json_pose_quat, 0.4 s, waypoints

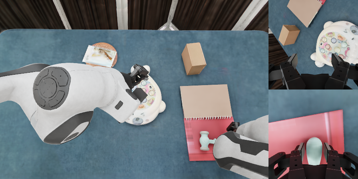R 329 -381 29, 0 0 -100, -100 7 0, 37. L 459 -13 259, 37 -43 -82, -58 58 -57, 65. Camera 228 -3 815, 37 0 -93, 4 -100 2
{"right": {"position": [0.329, -0.381, 0.029], "rotation": [0.002, 0.682, -0.731, 0.000], "gripper": 0.037}, "left": {"position": [0.459, -0.013, 0.259], "rotation": [0.095, -0.361, 0.884, -0.282], "gripper": 0.065}}

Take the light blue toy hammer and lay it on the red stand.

{"right": {"position": [0.328, -0.380, 0.030], "rotation": [-0.001, 0.682, -0.731, -0.004], "gripper": 0.065}}
